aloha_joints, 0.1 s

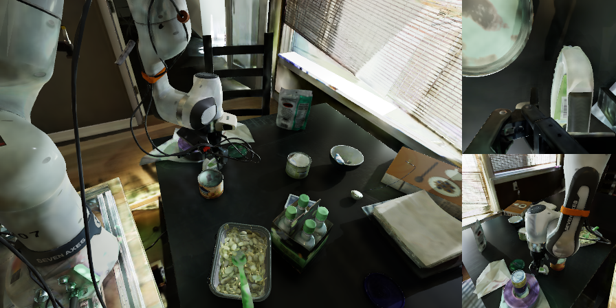R joints 24 33 1 -135 -5 168 18, 440 213 27, 0 0 -100, -23 97 0, 65. Camera 156 -401 641, 39 66 -65, 86 -52 -1
[0.416, 0.584, 0.021, -2.357, -0.088, 2.939, 0.314, 0.74]

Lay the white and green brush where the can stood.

[0.416, 0.575, 0.022, -2.365, -0.087, 2.939, 0.317, 0.74]
